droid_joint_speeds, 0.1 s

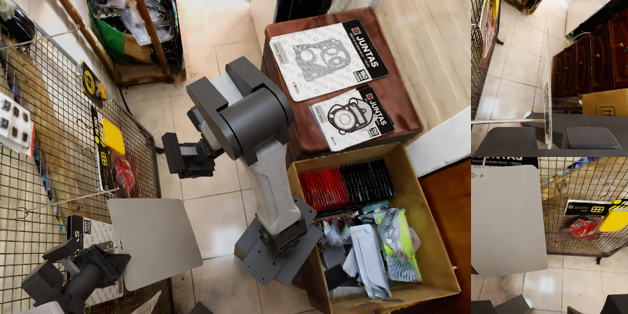R joints -19 118 36 7 -39 -69, 287 -238 65, 39 52 -76, 82 -58 1, 39. L joints -12 130 39 29 39 3, 272 49 48, 22 -69 -69, -48 -69 54, 4. Camera 53 -116 889, 19 -26 -95, -79 -61 1

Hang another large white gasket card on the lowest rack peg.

[-0.28, 0.17, 0.46, -0.10, 0.61, 0.11, 0.47, 0.05, 0.06, 0.05, -0.04, 0.03, 0.06, 1.00]
